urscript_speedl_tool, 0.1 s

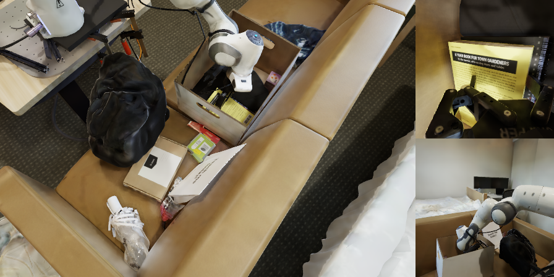R 63 956 649, -26 96 -11, 52 23 82, 87. Camera 1029, 0 89 45, 100 0 0

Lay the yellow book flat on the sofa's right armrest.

speedl(in_tool([0.001, -0.038, 0.020, 0.00, 0.00, 0.00]), a=5)
rq_move(2)
